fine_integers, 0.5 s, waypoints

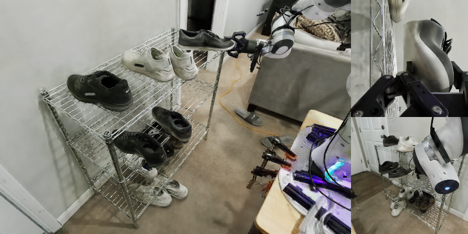R 637 -305 198, 78 61 11, -8 -7 99, 53. Camera 178 677 634, 46 -58 -68, -78 -63 1
63719,-30539,19805,7698,15709,17576,5277

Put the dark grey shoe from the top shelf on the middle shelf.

50478,-34281,20178,6054,17583,19762,1265
